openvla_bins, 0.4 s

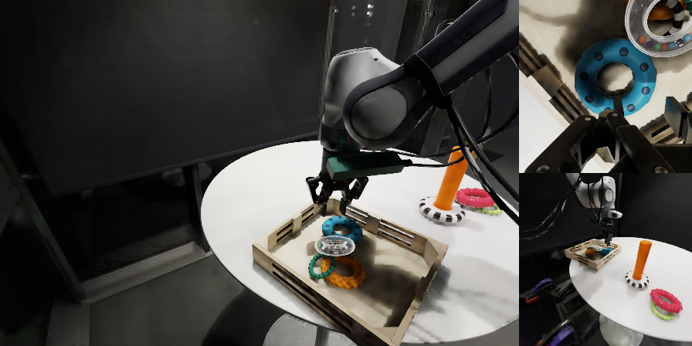R 177 90 601, 3 88 47, -99 9 -9, 45. Camera 444, -4 -88 -47

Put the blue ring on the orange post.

122 148 134 128 128 128 132
